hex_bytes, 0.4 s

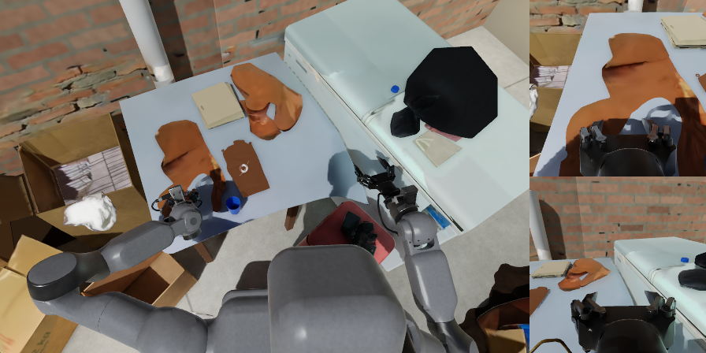R 356 974 548, -29 29 91, 95 -1 31, 88. L -308 1153 500, -25 75 62, 92 -2 40, 72. Camera 1175, 1 89 45, 100 -1 0

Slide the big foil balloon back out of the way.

8008008008008008000007AD8018648008008002B2
